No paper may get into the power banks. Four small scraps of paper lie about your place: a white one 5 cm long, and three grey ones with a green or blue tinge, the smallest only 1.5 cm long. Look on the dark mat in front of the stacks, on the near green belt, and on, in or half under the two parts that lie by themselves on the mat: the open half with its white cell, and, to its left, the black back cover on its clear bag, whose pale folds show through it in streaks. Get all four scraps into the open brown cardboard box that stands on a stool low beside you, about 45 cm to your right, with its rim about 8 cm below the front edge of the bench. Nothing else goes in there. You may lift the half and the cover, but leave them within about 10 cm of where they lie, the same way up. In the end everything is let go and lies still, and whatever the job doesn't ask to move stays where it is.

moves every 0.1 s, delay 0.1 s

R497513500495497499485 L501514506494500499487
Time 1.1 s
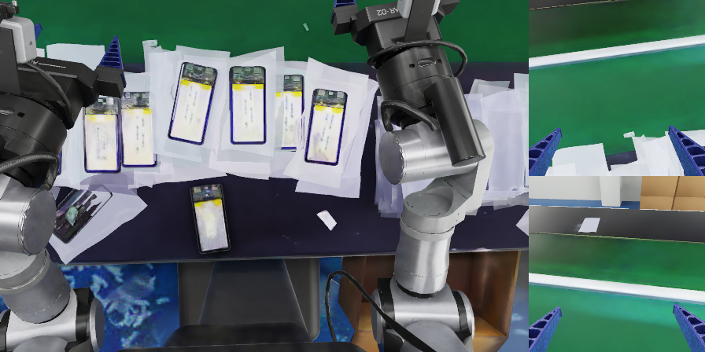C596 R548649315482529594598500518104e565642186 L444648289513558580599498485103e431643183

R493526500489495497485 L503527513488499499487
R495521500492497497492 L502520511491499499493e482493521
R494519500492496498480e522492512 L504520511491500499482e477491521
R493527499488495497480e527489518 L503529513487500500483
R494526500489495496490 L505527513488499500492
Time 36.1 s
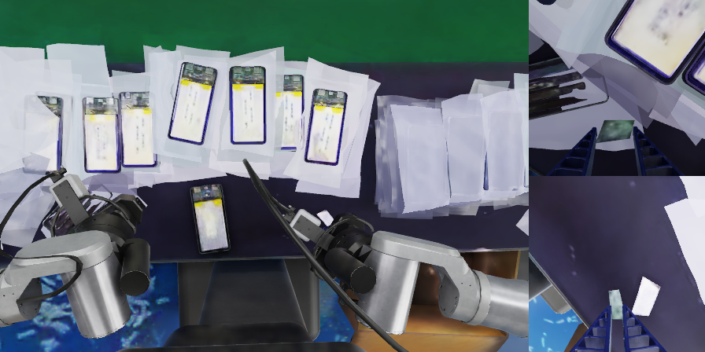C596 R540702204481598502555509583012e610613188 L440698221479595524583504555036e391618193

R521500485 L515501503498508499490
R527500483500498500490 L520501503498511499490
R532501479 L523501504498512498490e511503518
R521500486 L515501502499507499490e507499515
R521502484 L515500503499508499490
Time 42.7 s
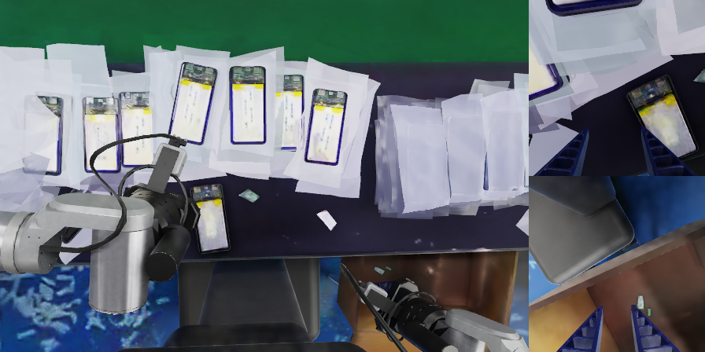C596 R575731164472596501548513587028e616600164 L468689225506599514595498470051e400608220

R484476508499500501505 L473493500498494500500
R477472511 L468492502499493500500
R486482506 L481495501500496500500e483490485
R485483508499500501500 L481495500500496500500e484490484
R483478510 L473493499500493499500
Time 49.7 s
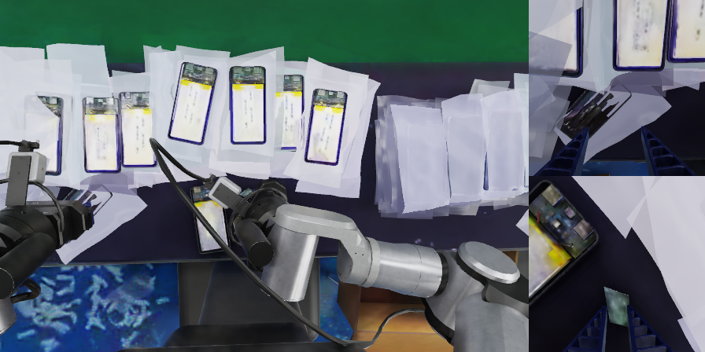C596 R503709223476596516555500583021e579636197 L428679224500598518600500502051e376574194

R499488499
R500486501
R500492502
R500497502
hold
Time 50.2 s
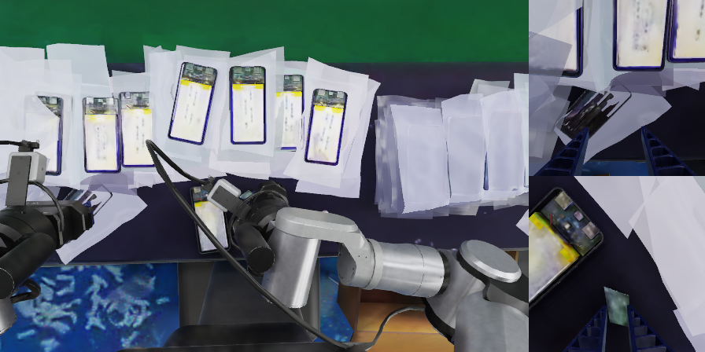C596 R503705222476596515555500583021e580635198 L428679224500598518600500502051e376574194

hold
R514496496498499500490
R528493490497498500490
R526494491498499500490
R523495489497499500490
R528495487497498500490
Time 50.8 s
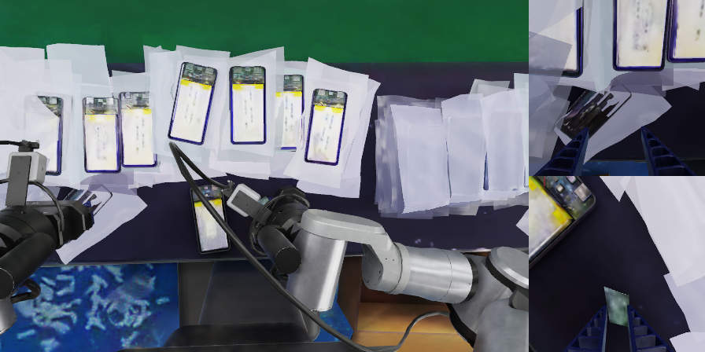C596 R513703219476596511554504584021e588631196 L428679224500598518600500502051e376574194

R532496486497498500490
R518497491
R518498490499499500490
R525498485499498499490
R532499481
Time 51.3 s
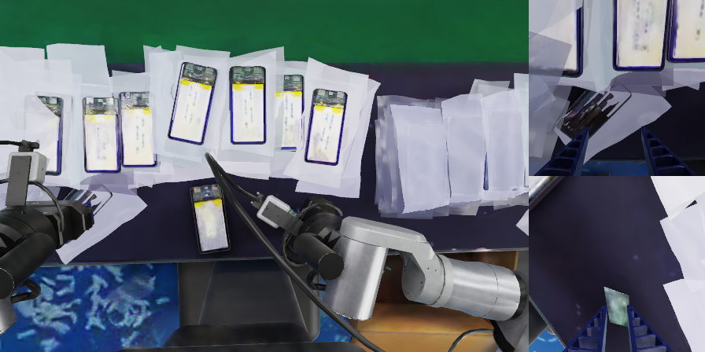C596 R524701214476597507551507586021e599624192 L428679224500598518600500502051e376574194

R517498489
R517499488499499499490
R524498484499498499490
R531499480499498498490
R517499488e510487486
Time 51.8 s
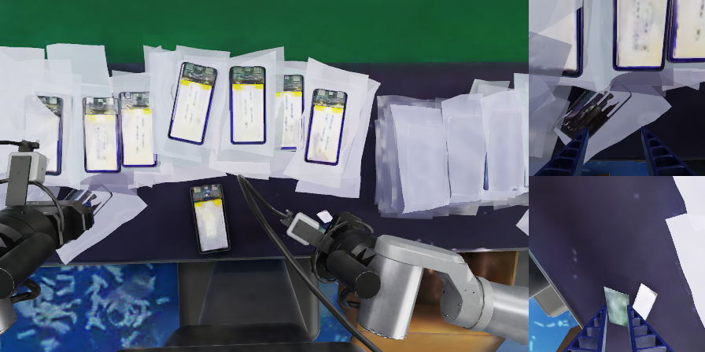C596 R539701205479598505549507587021e610613186 L428679224500598518600500502051e376574194

R517500487500499499490e509487486
R524500484500499498490
R531501479499498497490
R517500488
R517501486
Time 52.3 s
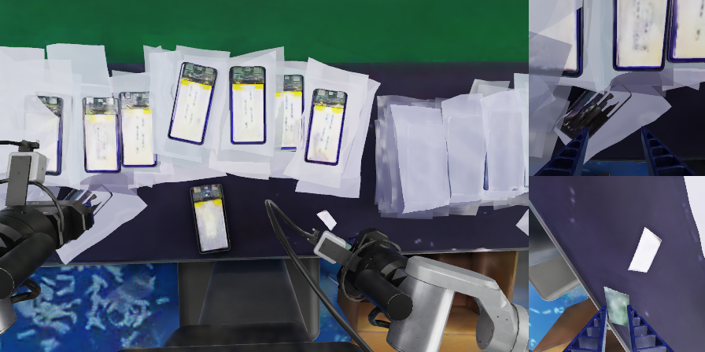C596 R551701197482598504548506588021e617602179 L428679224500598518600500502051e376574194

R523501482500499499490
R531503477499499497490
R517502486
R517505484499499498490
R522508480
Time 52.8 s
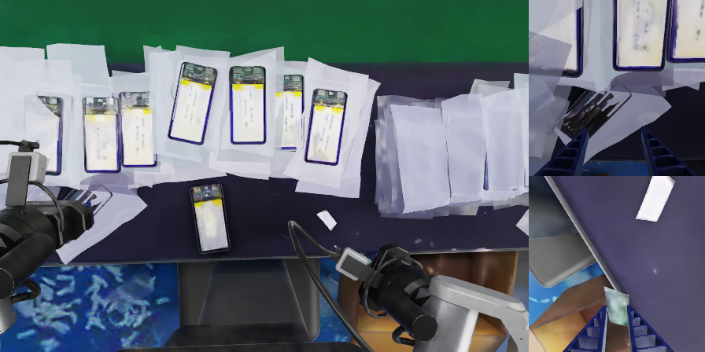C596 R561702190484599503546505589021e620593175 L428679224500598518600500502051e376574194

R528510474499499497490
R517505484
R513510485
R518517483500499499490
R524520477499498497490
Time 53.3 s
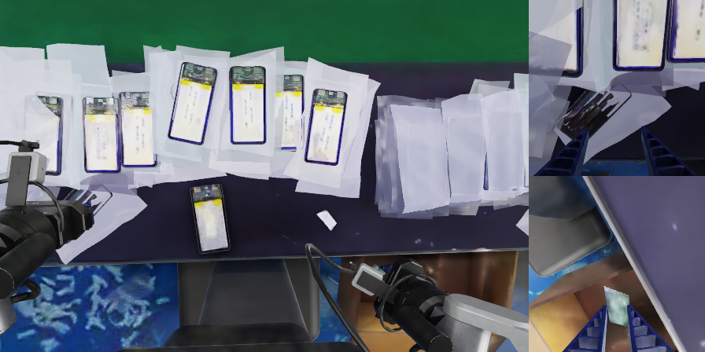C596 R571707181486599503545503589021e621588172 L428679224500598518600500502051e376574194

R513512486
R511515488500500499490
R514522487501499499490
R520526481500499498490
R512516488
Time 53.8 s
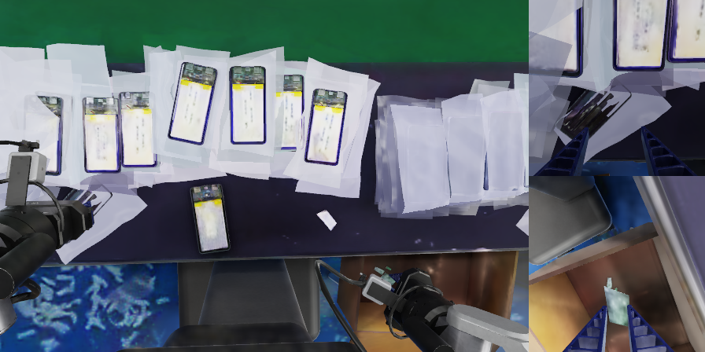C596 R580717174489599504542501591021e620591167 L428679224500598518600500502051e376574194

R511517490500500499490
R513524489501499499490
R518529485501499497490
R511517491
R510518493
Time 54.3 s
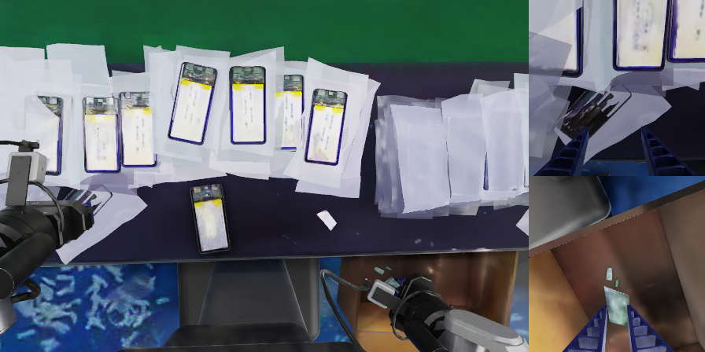C596 R587728168492600504541499591021e616597162 L428679224500598518600500502051e376574194

R513526493501500499490
R517531491501499497490
R510518493
R510518496
R513527497500500499490
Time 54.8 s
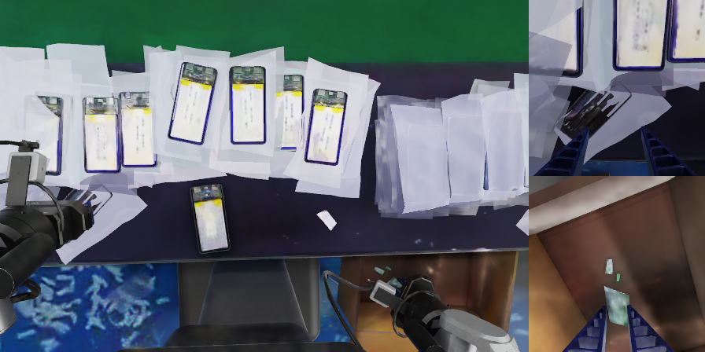C596 R592740164494600505541498591021e612605159 L428679224500598518600500502051e376574194

R517532496500500497490
R510519497
R510519498500500498490
R513528499500500498490
R514530498499500497490
